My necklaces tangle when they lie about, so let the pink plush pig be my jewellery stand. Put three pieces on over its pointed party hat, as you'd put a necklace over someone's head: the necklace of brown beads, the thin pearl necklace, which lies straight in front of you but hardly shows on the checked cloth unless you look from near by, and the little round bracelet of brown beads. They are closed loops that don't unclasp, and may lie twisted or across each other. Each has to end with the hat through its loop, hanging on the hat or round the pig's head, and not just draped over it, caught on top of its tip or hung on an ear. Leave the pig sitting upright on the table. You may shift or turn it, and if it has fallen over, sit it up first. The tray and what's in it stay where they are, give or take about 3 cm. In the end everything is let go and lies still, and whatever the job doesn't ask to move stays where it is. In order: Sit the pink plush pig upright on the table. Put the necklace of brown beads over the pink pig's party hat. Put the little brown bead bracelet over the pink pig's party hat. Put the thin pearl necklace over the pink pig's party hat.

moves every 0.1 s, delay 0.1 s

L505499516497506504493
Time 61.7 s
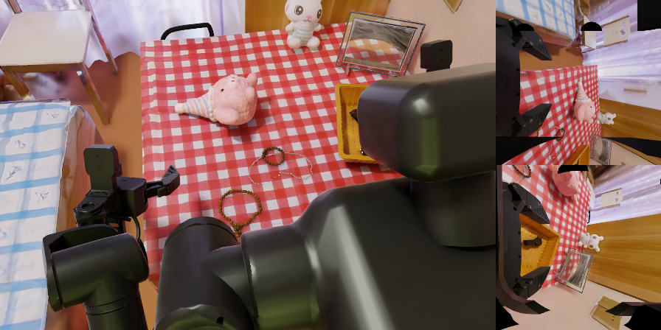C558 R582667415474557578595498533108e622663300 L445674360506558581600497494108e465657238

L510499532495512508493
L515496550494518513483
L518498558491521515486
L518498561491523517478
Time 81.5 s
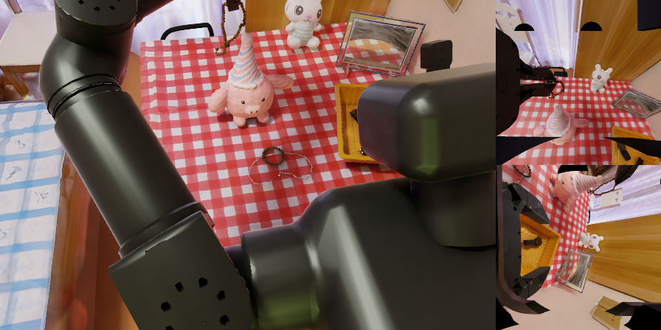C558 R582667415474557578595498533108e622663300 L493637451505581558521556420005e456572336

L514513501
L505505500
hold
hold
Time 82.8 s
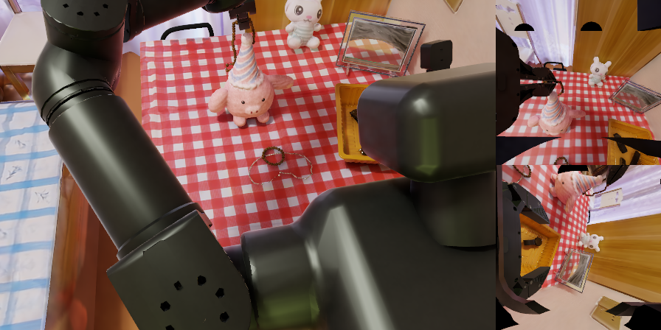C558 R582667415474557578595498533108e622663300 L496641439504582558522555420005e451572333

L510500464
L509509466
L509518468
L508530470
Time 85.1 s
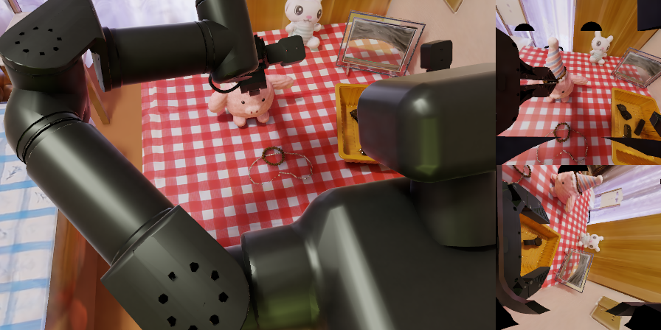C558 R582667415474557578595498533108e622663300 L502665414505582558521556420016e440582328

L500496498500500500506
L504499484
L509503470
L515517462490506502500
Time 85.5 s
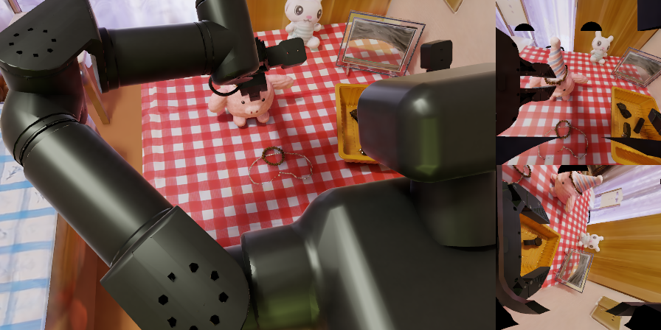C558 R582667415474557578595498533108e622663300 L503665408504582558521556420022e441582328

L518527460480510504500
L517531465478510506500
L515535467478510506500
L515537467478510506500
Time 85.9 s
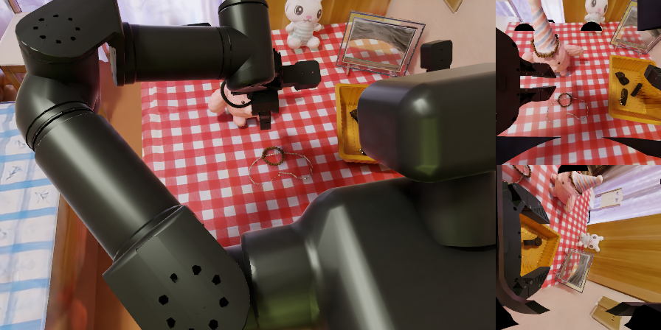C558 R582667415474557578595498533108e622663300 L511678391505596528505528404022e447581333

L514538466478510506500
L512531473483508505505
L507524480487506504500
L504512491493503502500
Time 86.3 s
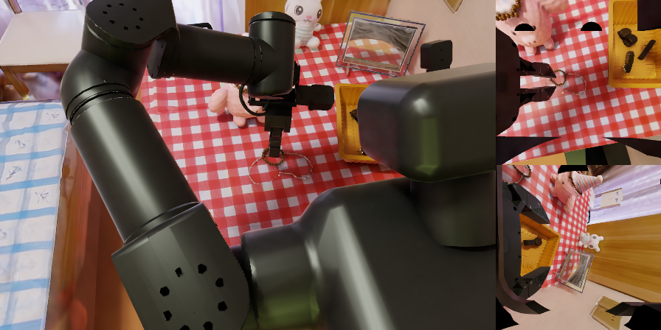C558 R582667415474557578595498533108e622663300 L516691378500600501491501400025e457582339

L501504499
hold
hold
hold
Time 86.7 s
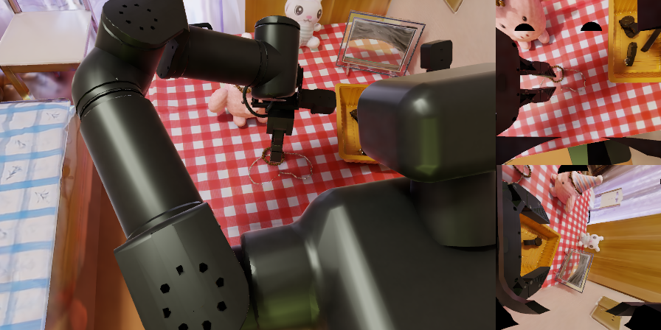C558 R582667415474557578595498533108e622663300 L516692378499600499491499400026e460584341

L502512501500492501500
L503523503500484501500
L504524501500486501500
L504519501500490501500
L504513500500495500500
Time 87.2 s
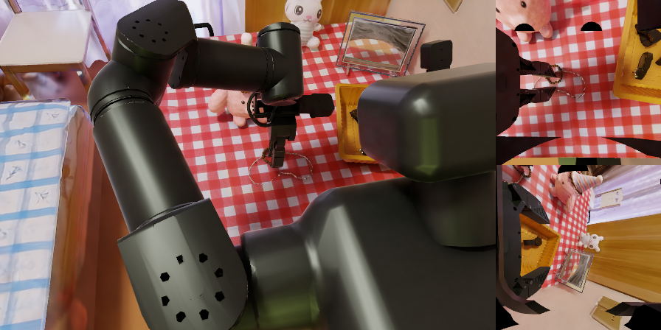C558 R582667415474557578595498533108e622663300 L517700379497600500510500401026e463590342

L502510500
L501505500500500500474
L500502500500500500474
L500502498499500500483e498505499
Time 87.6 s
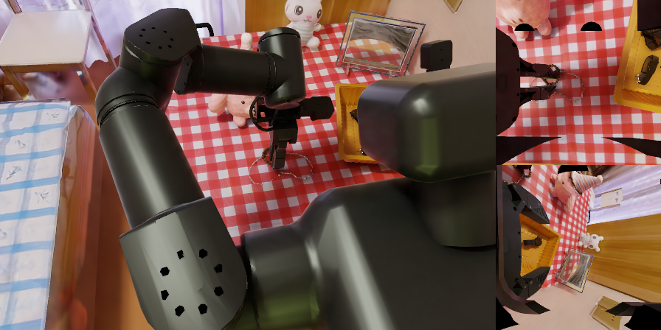C558 R582667415474557578595498533108e622663300 L517702380497600501511501401007e464593342

L500502497499500500494
L501502497499500500494
L500502497500500500494
L500485498502500499494
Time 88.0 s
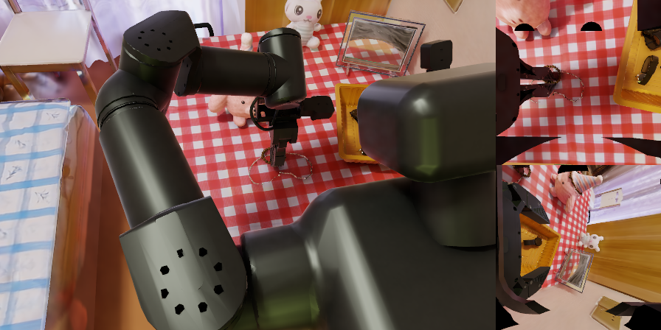C558 R582667415474557578595498533108e622663300 L517702380497600500511501401007e462592342

L500467498503500499494
L498446508507501499494
L496436513508501499494
L489435522512500499494
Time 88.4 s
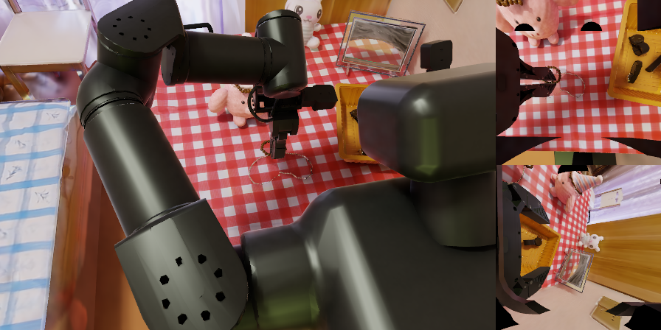C558 R582667415474557578595498533108e622663300 L516685380498600506511506401007e457584339

L485438528515500500495
L479444533517500501495
L476448539518501502494
L472453542518500502495
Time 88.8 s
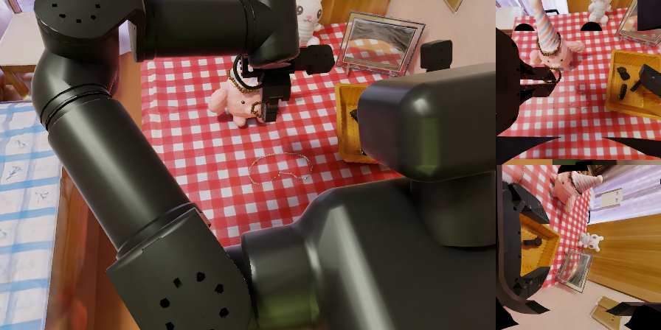C558 R582667415474557578595498533108e622663300 L508662394497596529511529405007e450572332

L471456542517500502495
L470458542517500502495e487482482
L470457542517500502495
L475465533513499502495
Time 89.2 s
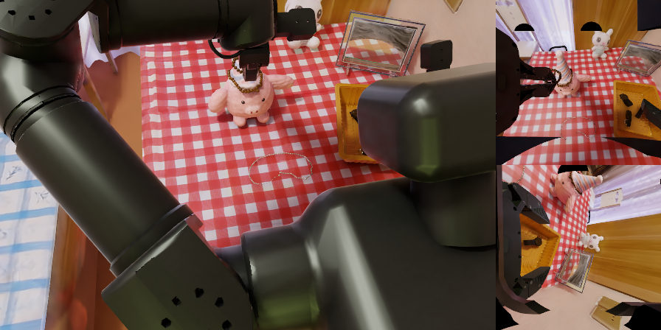C558 R582667415474557578595498533108e622663300 L496644411495585552509552415007e444566326

L481475524509499501495
L491487513505500500495
L495495505
L499498501
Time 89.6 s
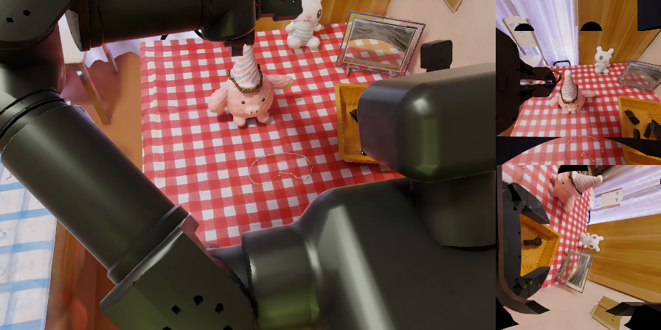C558 R582667415474557578595498533108e622663300 L492638417494581558509559419007e442564323

L499498501
L499498501
L499499501
hold
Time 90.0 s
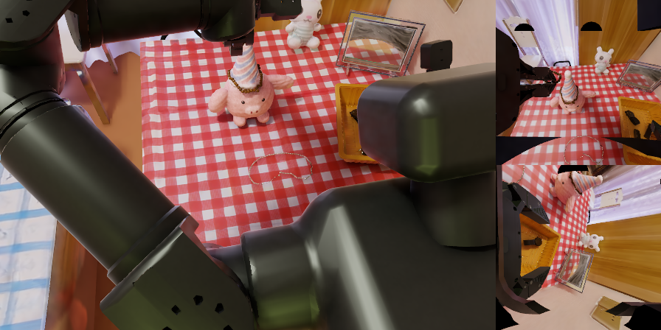C558 R582667415474557578595498533108e622663300 L491638417494581559509559420007e443564323

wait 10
L506500511503500501495
L512500522507500502495
L516502527509500502495
L516503528510500501495
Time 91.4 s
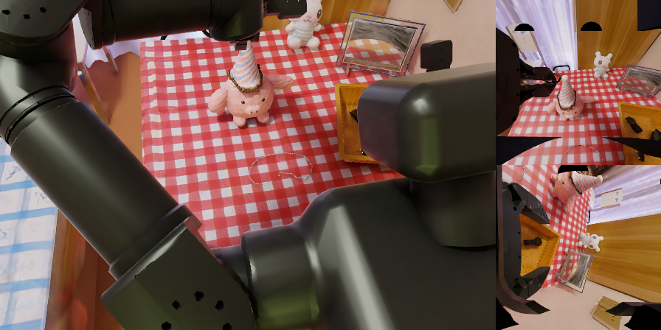C558 R582667415474557578595498533108e622663300 L495638425492575566508566425007e445566327

L512511518506500500495
L506518508
L502521503
L501521501
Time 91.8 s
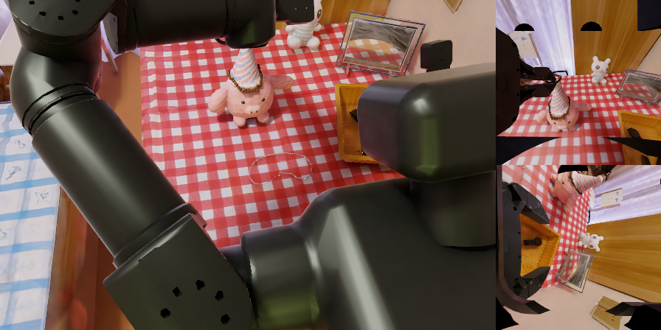C558 R582667415474557578595498533108e622663300 L498643430492571570508570429007e448571331

L501521499
L501519498
L501518497
L501517497
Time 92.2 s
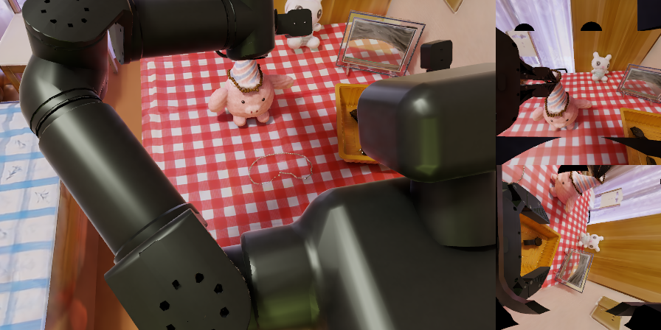C558 R582667415474557578595498533108e622663300 L498650430492571570508570430007e448575332

L500511497
L500505498
hold
hold
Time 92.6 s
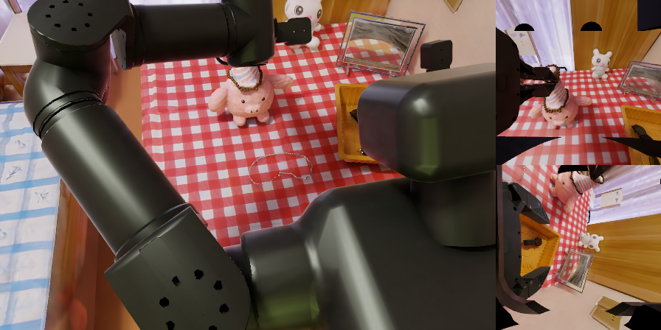C558 R582667415474557578595498533108e622663300 L498653429492571570508570429007e448577333

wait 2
L500501502
L499501504
L500500503501500501514
L500499500501500501512
L501498498500500500509
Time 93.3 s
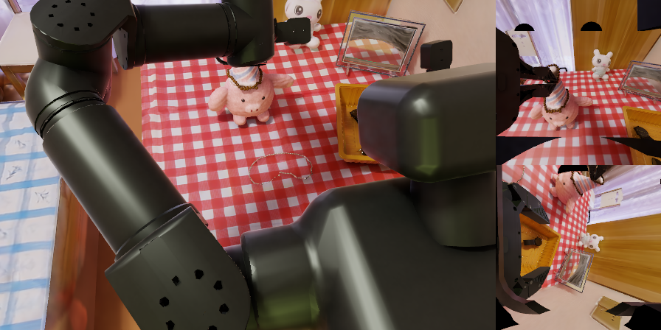C558 R582667415474557578595498533108e622663300 L498653430492571570507571430014e448577333

L501496497
L502487487
L504480476
L507483472501501500507
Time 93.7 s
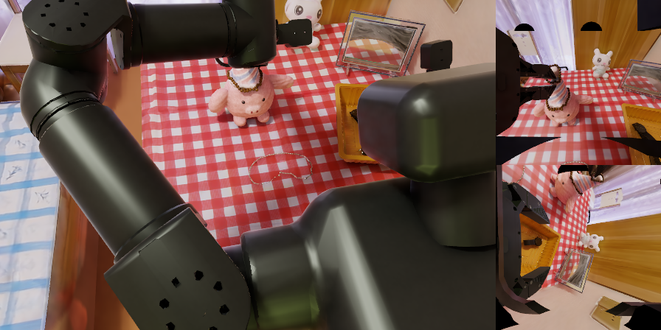C558 R582667415474557578595498533108e622663300 L498650424491571570508570429017e447576332

L508490471501501500507
L506496483500501499506
L504498496
hold
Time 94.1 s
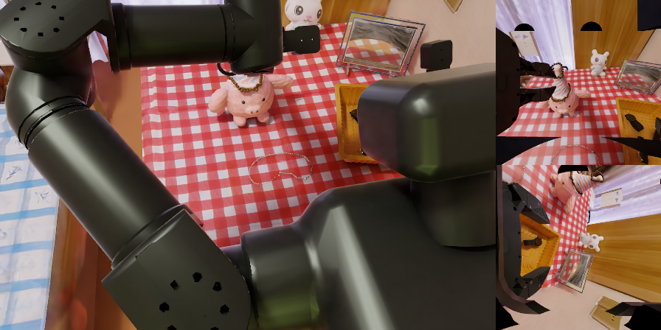C558 R582667415474557578595498533108e622663300 L500648417492571570508570429024e445574330

hold
hold
L498490510490500499486
L495481519480500498486
L489473535480499498479
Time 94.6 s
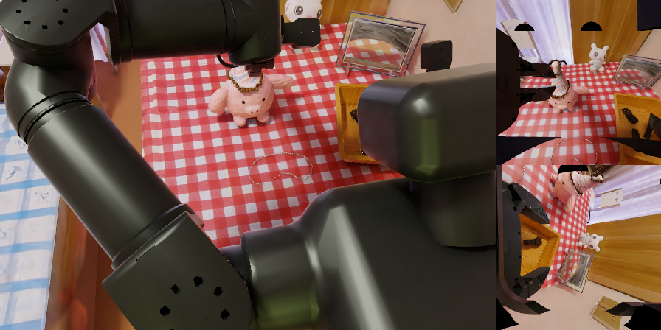C558 R582667415474557578595498533108e622663300 L501645419495582557508557418015e449570331

L487482538479498498486
L487493536482497499494
L489499534487498500500
L492503520493498500500
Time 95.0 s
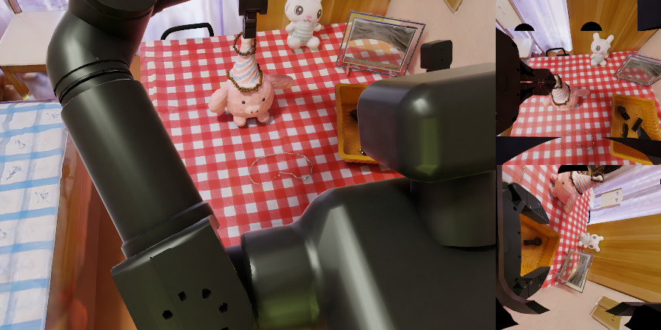C558 R582667415474557578595498533108e622663300 L499641432497595532509532406000e462565336

L494502508
L498500502
hold
hold
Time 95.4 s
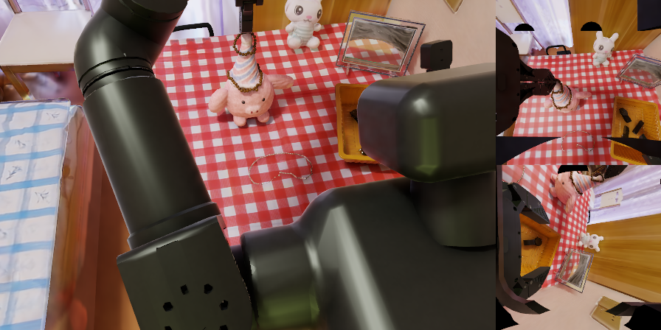C558 R582667415474557578595498533108e622663300 L497642434496595531510531406000e467568339

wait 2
L501504500
L503507501
L502506505
L500503509
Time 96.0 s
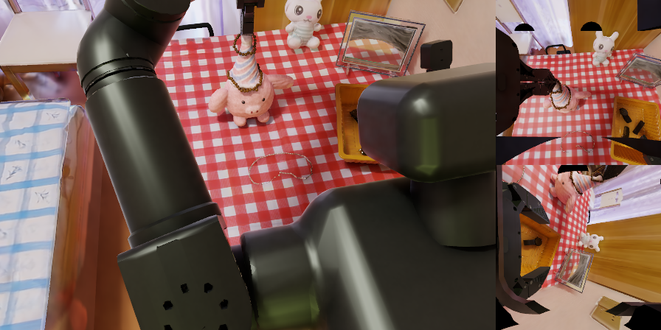C558 R582667415474557578595498533108e622663300 L498644435497595531510531405000e468569340

L498502510
L498503510
L498504509e504513505
L498505509e503514505
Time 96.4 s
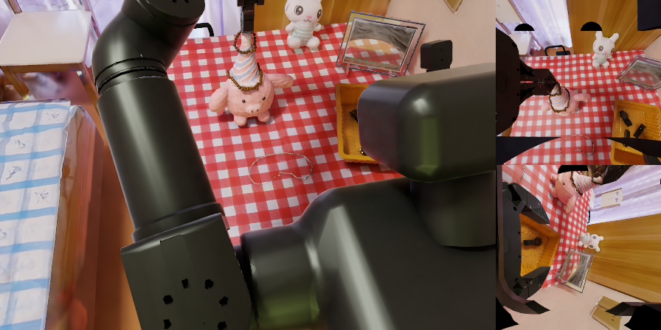C558 R582667415474557578595498533108e622663300 L497644439495595531510531406000e471572341

L502507508
L501508507
L500506503
L500505499
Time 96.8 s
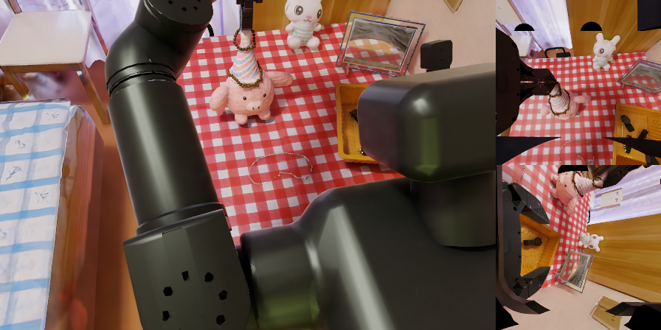C558 R582667415474557578595498533108e622663300 L497645442496595532511532406000e473576343

L501505498
L501505498
L501504498
L501504498
L501504498
L501504498
L501504498
L501504498
L501504498
L501504498
L501504498
L501502494
L502500490
L502498487
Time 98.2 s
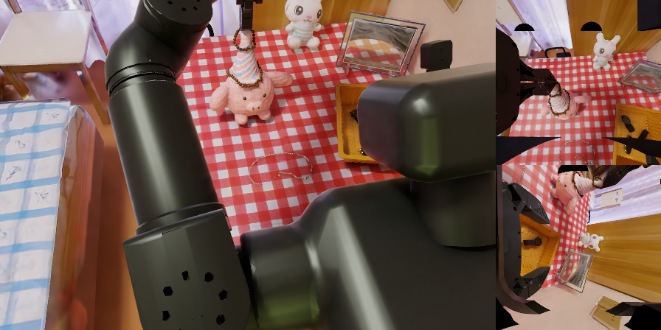C558 R582667415474557578595498533108e622663300 L497645441496595532511532406000e472575342

L503497488
L502496489
L502496490
L502494488e485497494
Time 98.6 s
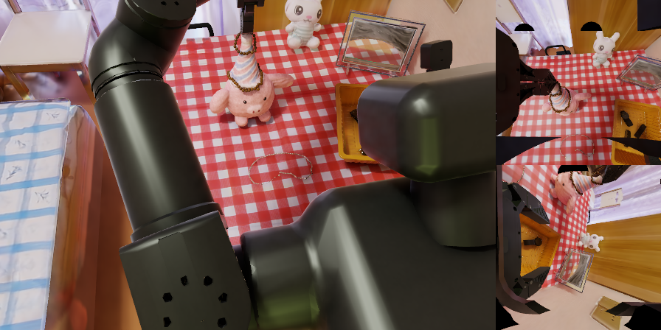C558 R582667415474557578595498533108e622663300 L498644436496595531511531406000e467572340

L502492485e484496493
L504494483508501500514
L503496483517501501508
L505501478521502502511
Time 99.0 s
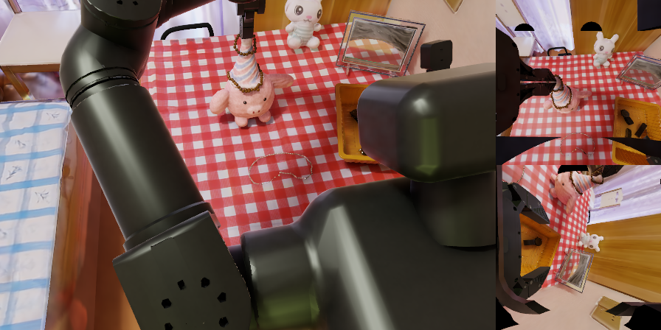C558 R582667415474557578595498533108e622663300 L497643431495591542511543410008e457572336

L507505477523502502507
L508511481523503502509
L506516486523502502506
L505520489522501502506
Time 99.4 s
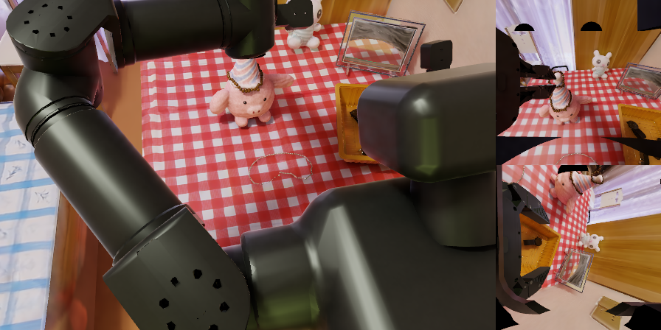C558 R582667415474557578595498533108e622663300 L498646425492569572508573432016e445581331

L504522491520501502500
L504515493510501500500e495524498
L502507495e498503499
L499494503
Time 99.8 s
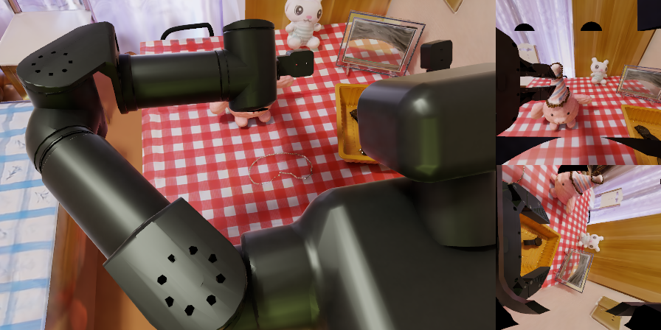C558 R582667415474557578595498533108e622663300 L499653422492556583506583445020e441593330

L498496502
L498497502
L498497502
L499498501
hold
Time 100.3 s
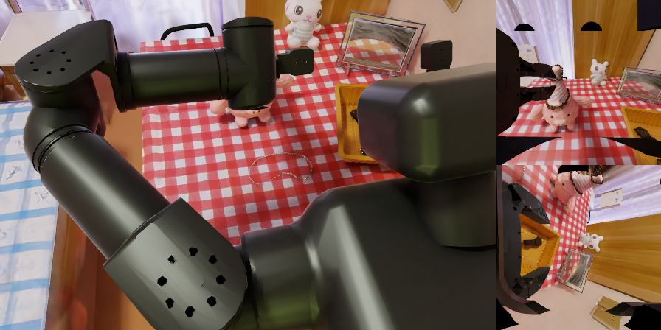C558 R582667415474557578595498533108e622663300 L499652423492555583506583445020e441593330

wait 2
L499501509505500501500
L498503517510500502500
L499510513506500501500
L500510507
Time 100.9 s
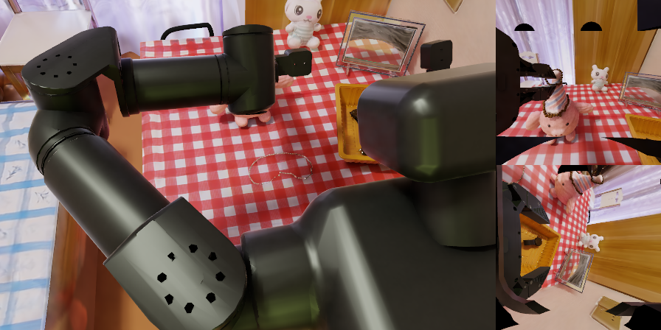C558 R582667415474557578595498533108e622663300 L498653428491547588505588453020e442595330

L500505507
L501505507
L501504504500500500481e504494503
L501502501500500500481e503494502
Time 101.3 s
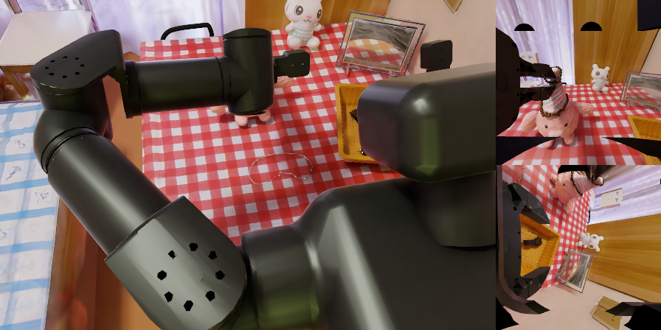C558 R582667415474557578595498533108e622663300 L498654430491547588506588453013e443596331

L500499501501500501488
hold
hold
hold
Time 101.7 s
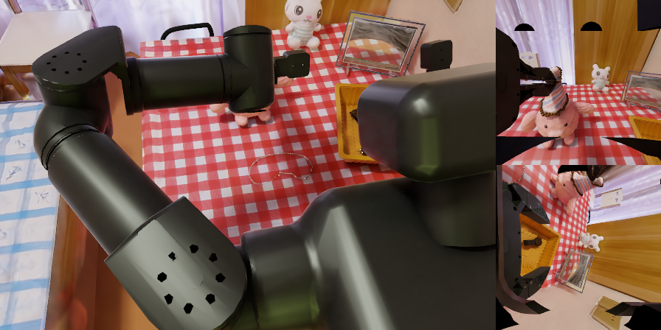C558 R582667415474557578595498533108e622663300 L498654430490546588505589454005e443595331

hold
hold
hold
hold
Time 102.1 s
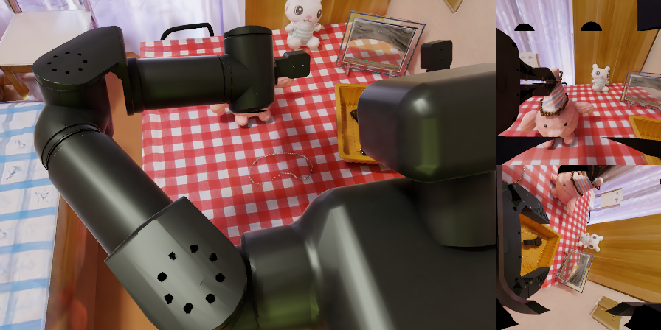C558 R582667415474557578595498533108e622663300 L498654430490546588505589454005e443595331

hold
hold
hold
hold
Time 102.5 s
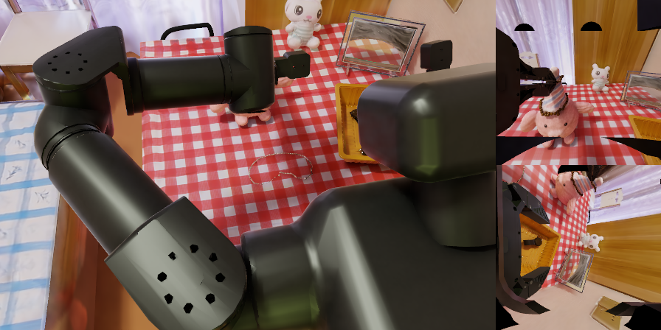C558 R582667415474557578595498533108e622663300 L498654430490546588505589454005e443595331

hold
hold
hold
hold
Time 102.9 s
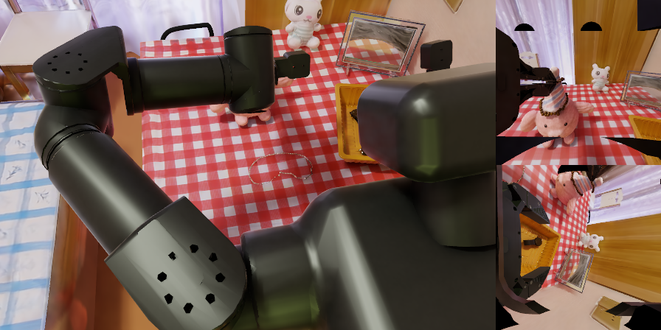C558 R582667415474557578595498533108e622663300 L498654430490546588505589454005e443595331

hold
hold
hold
hold
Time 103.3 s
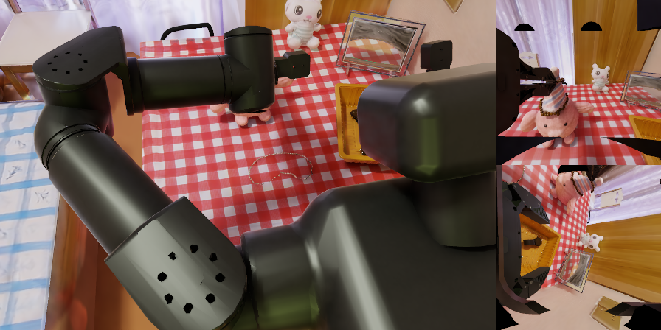C558 R582667415474557578595498533108e622663300 L498654430490546588505589454005e443593332

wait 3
L501499500491500499496
L501499499483500498496
L499491504484500498496
L498493504483499498496
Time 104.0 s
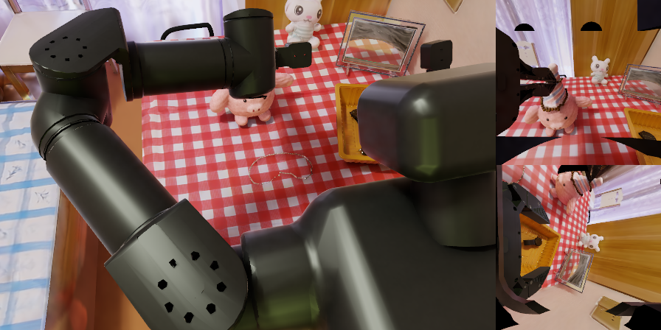C558 R582667415474557578595498533108e622663300 L499655429492563577506577437005e445587332

L498494503491499499514
L497492504499499500511
L498498498500500500508
L499496498
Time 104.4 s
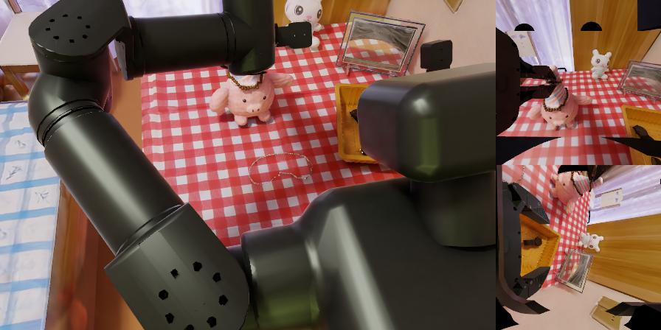C558 R582667415474557578595498533108e622663300 L499654429493570571507572431014e446581333

L501489487
L502482476
L506484473500500500510
L507491472500500500510
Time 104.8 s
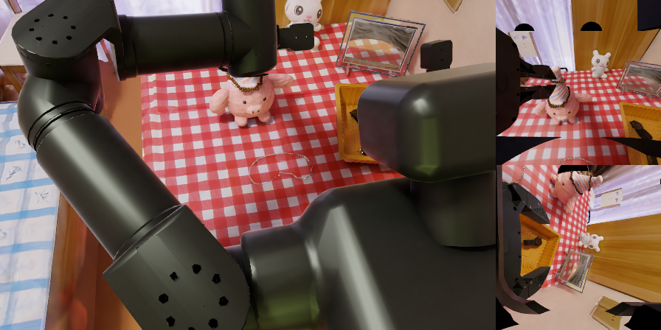C558 R582667415474557578595498533108e622663300 L499649421491570571508572431017e444580331

L505496483500501499507e496495496
L502499495e498494497
L498497501
L498499501
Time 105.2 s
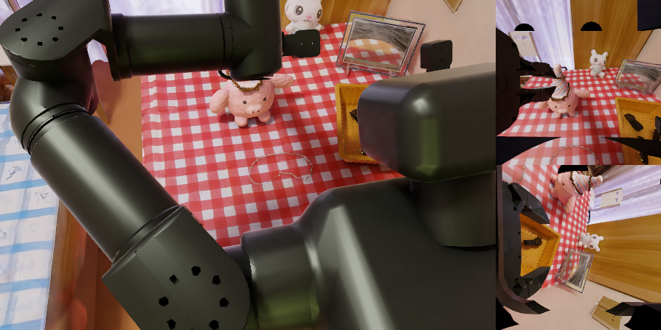C558 R582667415474557578595498533108e622663300 L501649417493570571507572431024e444579330

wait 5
L505513491494499499500
L510526483487498498500
L518539474480498497500
L520546470476498496500
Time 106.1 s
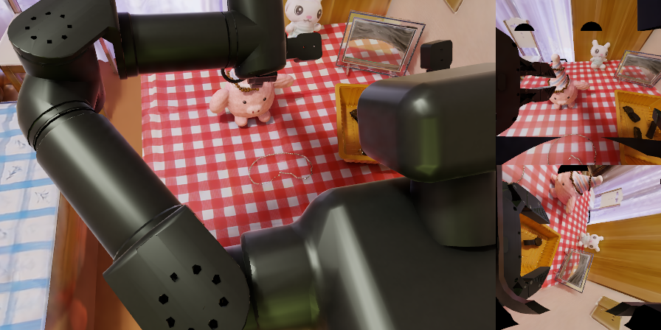C558 R582667415474557578595498533108e622663300 L504658410493582557511558419024e447580333

L521550468474497496500e525502515
L518551468474497497500e527504516
L517549470475497497500
L517550468475496497500
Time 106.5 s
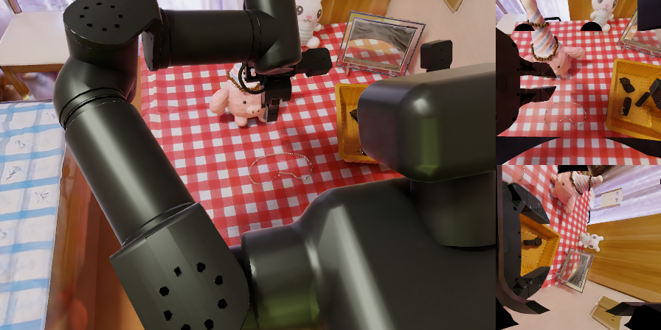C558 R582667415474557578595498533108e622663300 L513679396497598522517522404024e457583339

L514541474481497498500
L509530482486498498500
L504515492493499499500
L501506499
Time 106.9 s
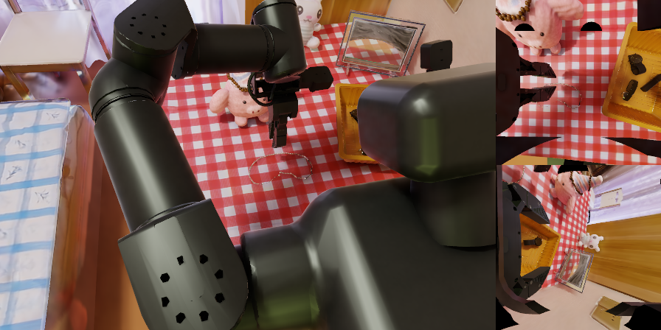C558 R582667415474557578595498533108e622663300 L517691388500600500520500402024e464588342

hold
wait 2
L501512499500501501500
L501523498499501502500
L501525496
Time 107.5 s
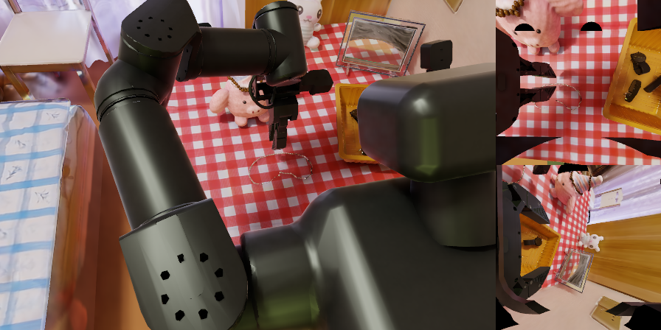C558 R582667415474557578595498533108e622663300 L517696388498600500519501402024e465591343

L500521498
L500515499
L500512499
L500506500500501501477
